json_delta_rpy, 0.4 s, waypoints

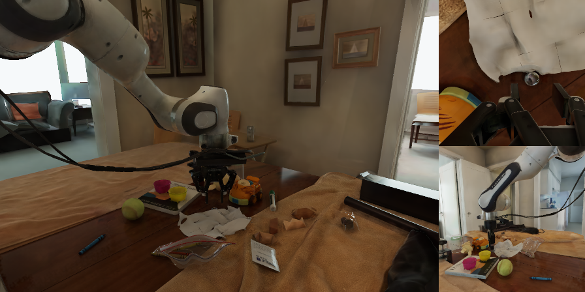R 692 121 35, 0 0 -100, -84 54 0, 43. Camera 207 -453 415, 64 72 -26, 75 -66 -1

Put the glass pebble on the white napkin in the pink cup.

{"arm": {"position": {"x": 3.6, "y": 0.2, "z": -23.5}, "rotation": {"roll": 0.1, "pitch": -0.1, "yaw": 0.1}}}
